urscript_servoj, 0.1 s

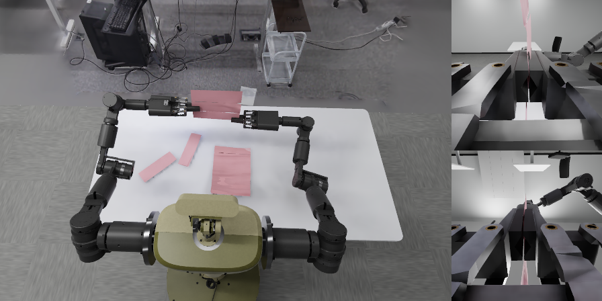R joints -43 87 105 -45 82 102 91, 558 -76 357, 1 100 1, -100 1 -1, 1. L joints -143 -84 103 -64 -101 80 63, 558 92 432, 1 -100 -1, -100 -1 1, 1. Camera -142 -41 1379, 46 0 -89, 4 -100 2
servoj([-0.7464, 1.5158, 1.8374, -0.7872, 1.4273, 1.7882, 1.5892]) # right
rq_move(251) # right
servoj([-2.5026, -1.4696, 1.8058, -1.1250, -1.7570, 1.4024, 1.1032]) # left
rq_move(253) # left

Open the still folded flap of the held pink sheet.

servoj([-0.7464, 1.5158, 1.8374, -0.7872, 1.4272, 1.7874, 1.5904]) # right
rq_move(177) # right
servoj([-2.4995, -1.4712, 1.8059, -1.1303, -1.7593, 1.4035, 1.0984]) # left
rq_move(255) # left
